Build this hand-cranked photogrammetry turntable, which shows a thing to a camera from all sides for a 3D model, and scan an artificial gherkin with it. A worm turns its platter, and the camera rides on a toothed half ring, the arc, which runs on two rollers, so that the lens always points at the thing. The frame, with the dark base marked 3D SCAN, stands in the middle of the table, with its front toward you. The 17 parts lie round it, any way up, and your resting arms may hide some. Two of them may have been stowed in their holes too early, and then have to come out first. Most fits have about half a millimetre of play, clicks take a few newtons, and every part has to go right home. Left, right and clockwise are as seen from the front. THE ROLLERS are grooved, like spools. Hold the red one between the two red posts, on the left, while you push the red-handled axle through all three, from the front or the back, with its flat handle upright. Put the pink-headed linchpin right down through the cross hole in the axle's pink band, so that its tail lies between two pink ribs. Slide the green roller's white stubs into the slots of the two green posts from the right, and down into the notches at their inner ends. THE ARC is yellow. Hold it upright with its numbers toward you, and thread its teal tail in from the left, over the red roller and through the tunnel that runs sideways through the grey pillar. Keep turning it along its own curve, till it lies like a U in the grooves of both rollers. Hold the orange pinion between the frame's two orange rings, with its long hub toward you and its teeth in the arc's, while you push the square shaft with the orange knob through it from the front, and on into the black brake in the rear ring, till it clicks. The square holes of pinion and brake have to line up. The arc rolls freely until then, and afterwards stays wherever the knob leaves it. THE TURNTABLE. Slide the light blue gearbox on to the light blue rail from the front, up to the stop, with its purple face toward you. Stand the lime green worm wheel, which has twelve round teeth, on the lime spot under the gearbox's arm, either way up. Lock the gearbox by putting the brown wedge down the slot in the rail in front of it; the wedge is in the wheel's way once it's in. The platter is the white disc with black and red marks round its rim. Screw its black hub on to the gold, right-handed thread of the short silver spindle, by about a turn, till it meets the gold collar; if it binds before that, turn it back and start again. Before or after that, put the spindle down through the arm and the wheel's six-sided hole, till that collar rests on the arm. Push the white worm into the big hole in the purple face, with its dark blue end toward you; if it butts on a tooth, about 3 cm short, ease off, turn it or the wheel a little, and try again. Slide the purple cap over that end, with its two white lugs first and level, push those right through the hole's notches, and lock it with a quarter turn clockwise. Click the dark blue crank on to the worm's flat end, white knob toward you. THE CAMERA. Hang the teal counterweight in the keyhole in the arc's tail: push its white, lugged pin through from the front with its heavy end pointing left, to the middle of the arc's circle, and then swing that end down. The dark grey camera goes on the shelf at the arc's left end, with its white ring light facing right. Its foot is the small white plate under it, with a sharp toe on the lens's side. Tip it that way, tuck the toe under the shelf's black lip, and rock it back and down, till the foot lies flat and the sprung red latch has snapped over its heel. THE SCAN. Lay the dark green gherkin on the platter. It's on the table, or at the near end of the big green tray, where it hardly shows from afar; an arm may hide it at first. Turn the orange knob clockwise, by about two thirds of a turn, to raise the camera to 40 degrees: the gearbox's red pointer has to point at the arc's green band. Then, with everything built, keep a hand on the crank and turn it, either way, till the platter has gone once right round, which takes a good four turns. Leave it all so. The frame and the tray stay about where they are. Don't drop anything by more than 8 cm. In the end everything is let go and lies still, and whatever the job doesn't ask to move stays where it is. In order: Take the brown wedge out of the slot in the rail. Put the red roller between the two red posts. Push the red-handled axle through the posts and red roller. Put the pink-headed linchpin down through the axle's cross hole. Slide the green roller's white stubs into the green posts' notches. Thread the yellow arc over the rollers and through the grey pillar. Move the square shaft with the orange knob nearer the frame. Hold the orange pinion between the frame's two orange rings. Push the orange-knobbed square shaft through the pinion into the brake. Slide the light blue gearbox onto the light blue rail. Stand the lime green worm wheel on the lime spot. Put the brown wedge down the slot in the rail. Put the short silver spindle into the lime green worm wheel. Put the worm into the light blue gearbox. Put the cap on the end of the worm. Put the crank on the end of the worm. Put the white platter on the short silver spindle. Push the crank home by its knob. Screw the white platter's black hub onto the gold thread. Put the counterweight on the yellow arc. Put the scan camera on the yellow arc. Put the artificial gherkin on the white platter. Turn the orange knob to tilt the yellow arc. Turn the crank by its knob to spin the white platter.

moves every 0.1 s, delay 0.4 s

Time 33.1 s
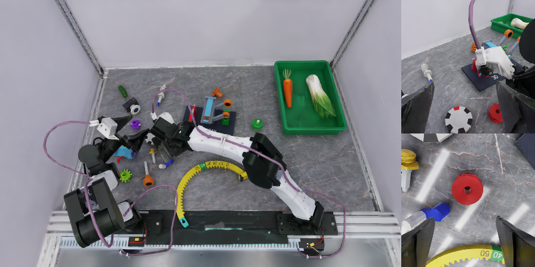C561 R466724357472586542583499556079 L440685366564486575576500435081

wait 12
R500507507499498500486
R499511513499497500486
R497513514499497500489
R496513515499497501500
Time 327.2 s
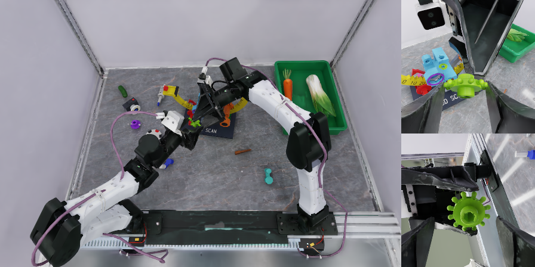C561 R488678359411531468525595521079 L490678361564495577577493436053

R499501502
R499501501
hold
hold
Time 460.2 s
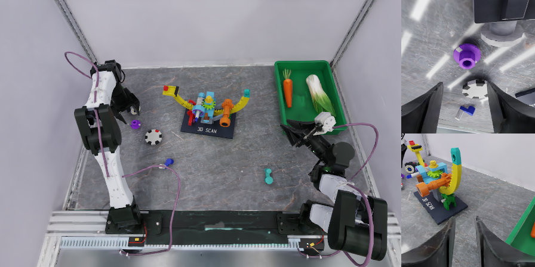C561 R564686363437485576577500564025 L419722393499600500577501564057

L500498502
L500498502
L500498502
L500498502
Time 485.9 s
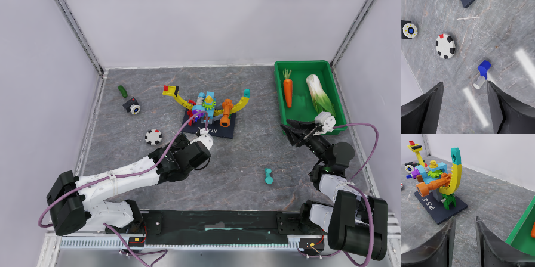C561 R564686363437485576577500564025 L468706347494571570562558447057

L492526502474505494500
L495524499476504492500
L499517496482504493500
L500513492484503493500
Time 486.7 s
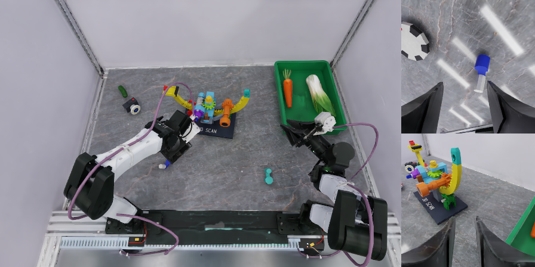C561 R564686363437485576577500564025 L460721352498595531566524429057

L500504487489499497500
L499504486488498496500
L499504485487496497500
L499503486489497498500
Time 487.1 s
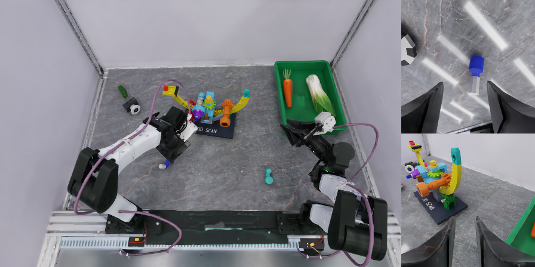C561 R564686363437485576577500564025 L460724351504598520569512429057

L499501488492498499500
L499500490495499499500
L498499491496499500500
L497499492497499500500
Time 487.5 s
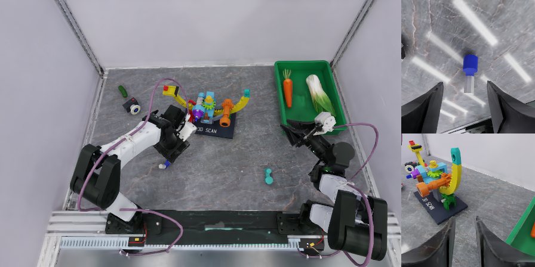C561 R564686363437485576577500564025 L460725349507599512572504430057

L497499493497499501500
L497499494
L498499495
L499499497
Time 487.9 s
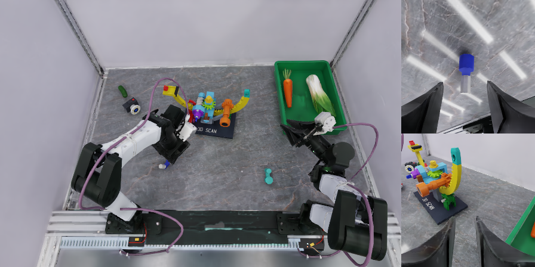C561 R564686363437485576577500564025 L460725348508599510572501431057

hold
hold
hold
hold
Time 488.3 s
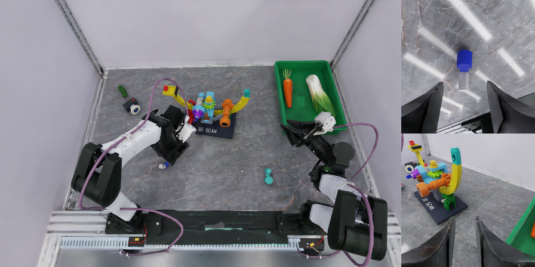C561 R564686363437485576577500564025 L459725347507599507572500431057

L501508503502503498485
L501515504503504497485
L501517504503505496489
L501519504503505497500
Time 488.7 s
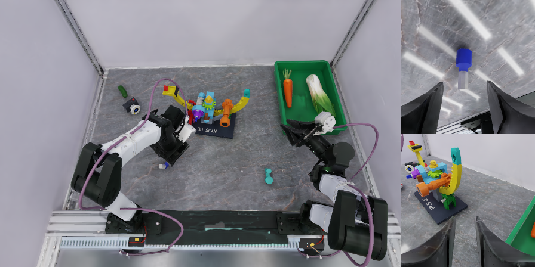C561 R564686363437485576577500564025 L459725347507600507573500431057

L503516506503505497500
L505516506503505498500
L504514505502504499500
L502515504501504500500
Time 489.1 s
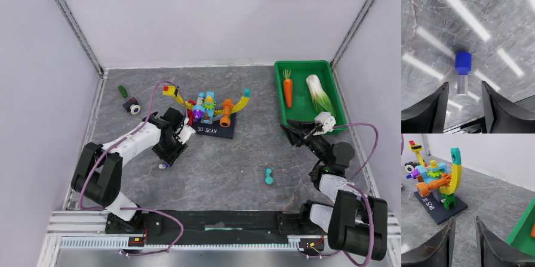C561 R564686363437485576577500564025 L459728346509599507572499431042

L502517503501504500500
L501519501500504500500
L501519501500504500500
L502515501500504500500
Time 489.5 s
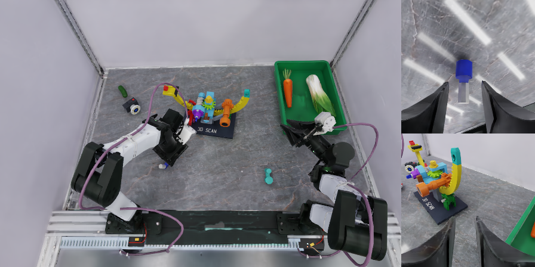C561 R564686363437485576577500564025 L460730348511599510572499430042

L501512502500504500500
L501510501500504501500
L500510500500503501500
L500510500500503501500
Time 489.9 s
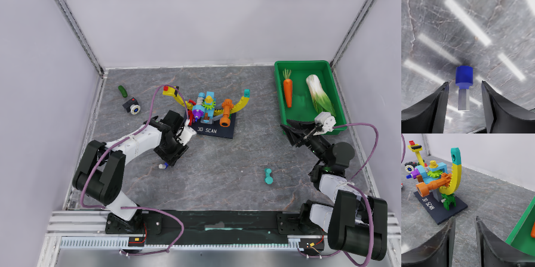C561 R564686363437485576577500564025 L460733348511599510571499430042

L500509500500503501500
L500508499499503501500
L500505499
L501502500
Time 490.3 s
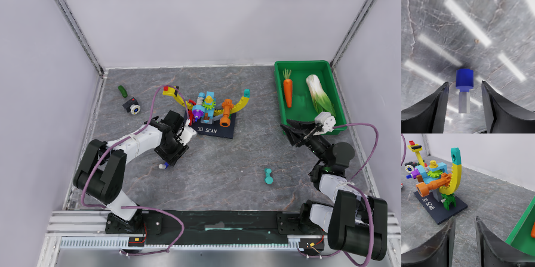C561 R564686363437485576577500564025 L461733348511599510571499430042

hold
L500500500500500500466
L499500499500500500466
L499500499500500500477
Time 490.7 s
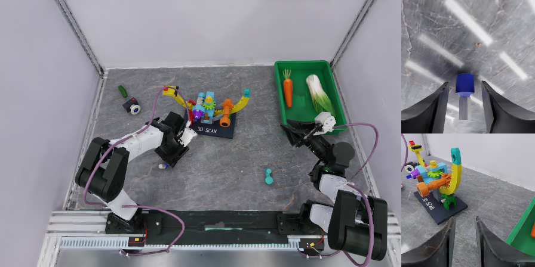C561 R564686363437485576577500564025 L460736348511599509570499428042

L500500499500500500488
L500500499500500500488
L500500499500500500488
hold
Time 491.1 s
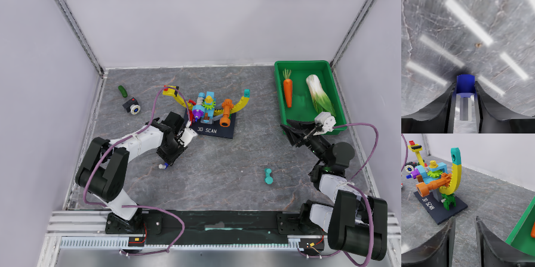C561 R564686363437485576577500564025 L460736348511599510569499428021

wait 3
L499488499
L499476499
L504469504507498500490
L511463512514496500490
L517465523522494499490
L520470529525491498490
L522474535527489496490
L522476539529487494490
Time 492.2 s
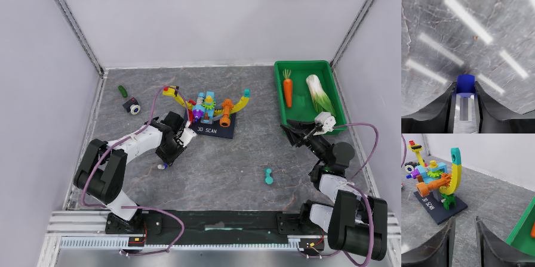C561 R564686363437485576577500564025 L461732348511599512569501428021

L523476538529486492490
L524475537530486490490
L525472537530485487490
L526469536530485485490
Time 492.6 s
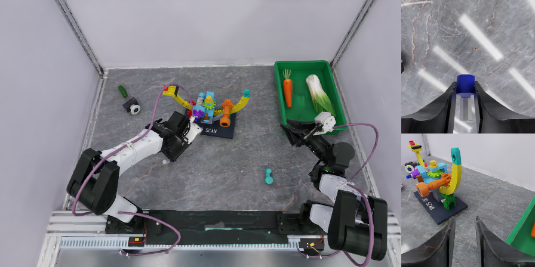C561 R564686363437485576577500564025 L467726353512594532571514431021

L526466535530485483490
L526464534530485482490
L525462531529485481490
L524460529528484479490
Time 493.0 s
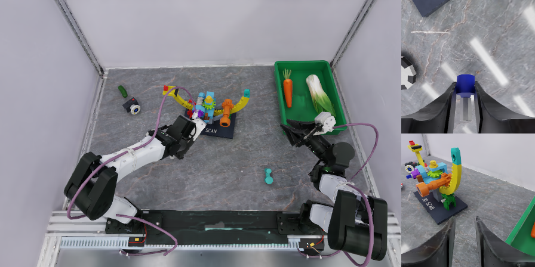C561 R564686363437485576577500564025 L473724359514584552577523441021

L522459526528484477490
L521458523527484476490
L518458520527484474490
L517457518526484473490
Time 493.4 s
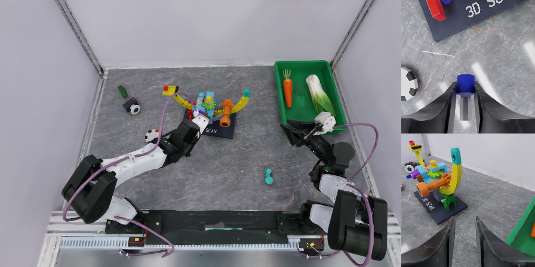C561 R564686363437485576577500564025 L479720364518569570585525453021

L513458514525483472490
L510458510525483471490
L506461512521485474490
L503463515517488478490
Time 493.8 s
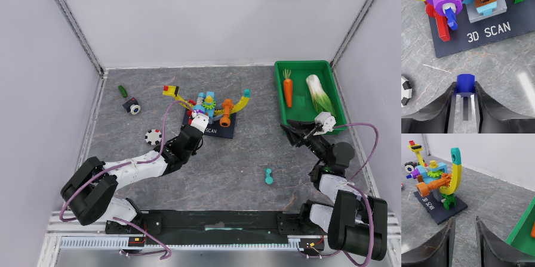C561 R564686363437485576577500564025 L484717366520553583592520465021

L503465520513490482490
L504470519510493486490
L503477519507494490490
L502480520506494492490
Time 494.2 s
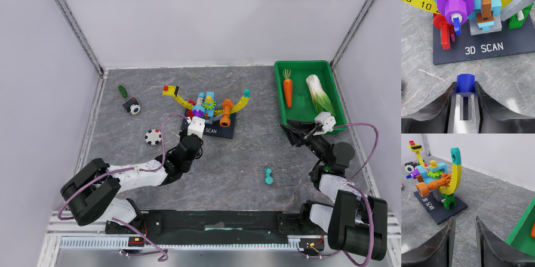C561 R564686363437485576577500564025 L486713367520537591596509475021

L503482520505495493490
L505479521505496492490
L506477519506496492490
L506477517506497492490
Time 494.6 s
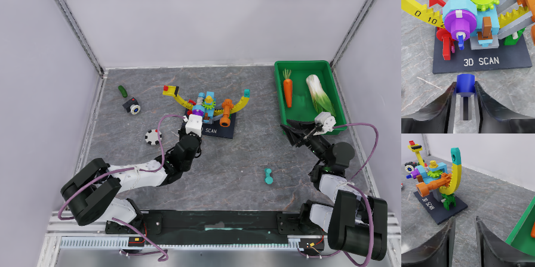C561 R564686363437485576577500564025 L486711369519532593597505478021

L507479514506497492490
L506479513505497492490
L506479513505497493490
L506479512505497493490
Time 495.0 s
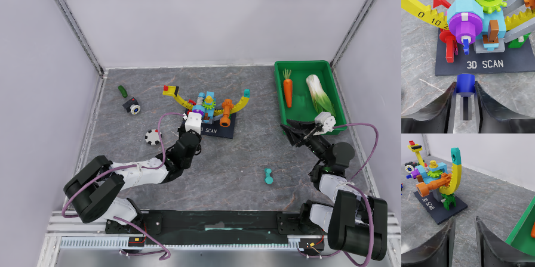C561 R564686363437485576577500564025 L486711371518532593598505480021

L505482511505498493490
L502489507503498495490
L499496503501498498490
hold
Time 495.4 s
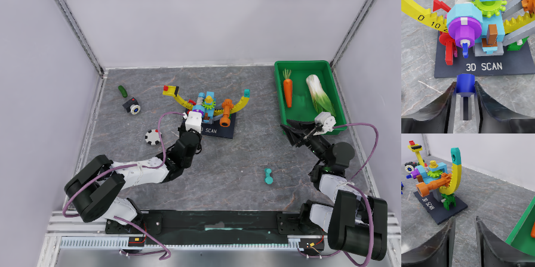C561 R564686363437485576577500564025 L487709373518530594598503480021

hold
hold
L499502499
L499502499
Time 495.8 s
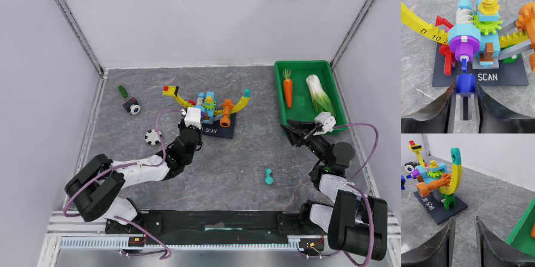C561 R564686363437485576577500564025 L488706374518526595598499482021

L500502499
L500502499
L500502499
L501501499
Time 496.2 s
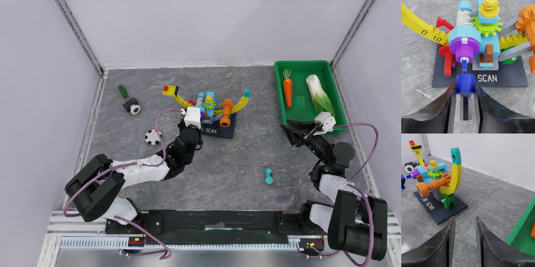C561 R564686363437485576577500564025 L487706375517526595598499482021

hold
hold
L500502499
L500502499
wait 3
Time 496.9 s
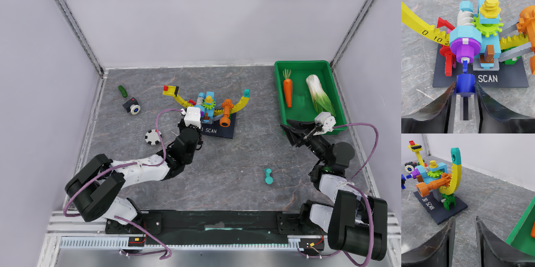C561 R564686363437485576577500564025 L487706375517526595598499483021

hold
hold
hold
L500500501499501499490
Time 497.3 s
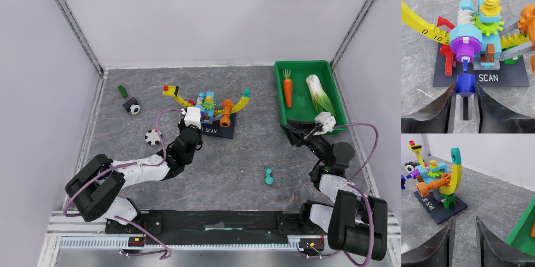C561 R564686363437485576577500564025 L487706375517527595598500483021

L500500502
L501500503
L502499504498502498490
L502499505498502498490
L501499504498501498490
L501500502
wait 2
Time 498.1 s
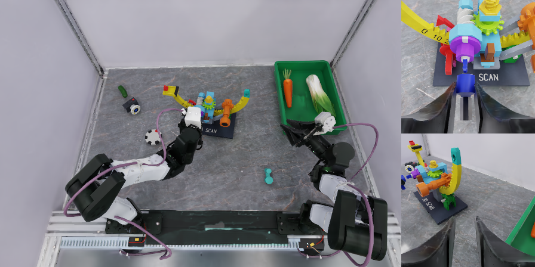C561 R564686363437485576577500564025 L487706375518528594598500482021

hold
L501499502
hold
hold
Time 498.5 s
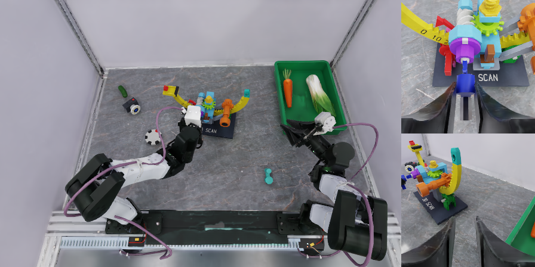C561 R564686363437485576577500564025 L487706375517529594598499482021

hold
L500500501
L500500502
L500500503
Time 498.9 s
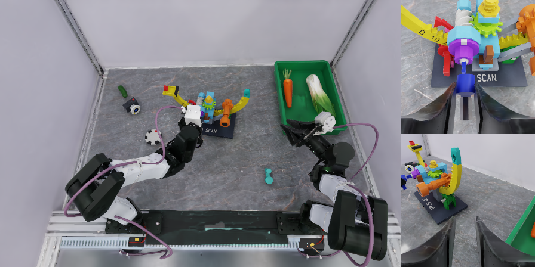C561 R564686363437485576577500564025 L488706376518529594598498481021

L500500503
L500499503
L500499503
L501498502
L501499501
hold
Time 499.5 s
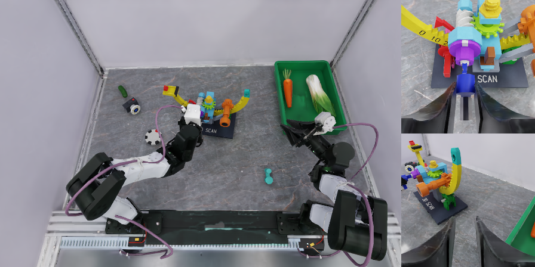C561 R564686363437485576577500564025 L488706376518530594598498482021

hold
hold
hold
hold
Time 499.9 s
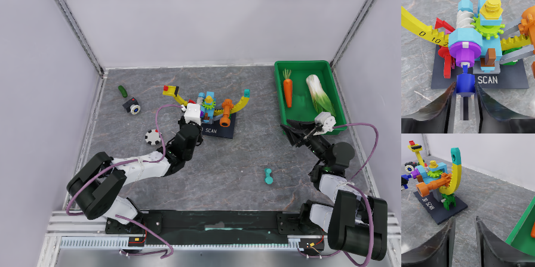C561 R564686363437485576577500564025 L488707377518530594598498482021

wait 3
L501499501
L501498503
L501498504
L501498505
L501498506
L502498506
L502498507
L502498507
L502498507
L502497507
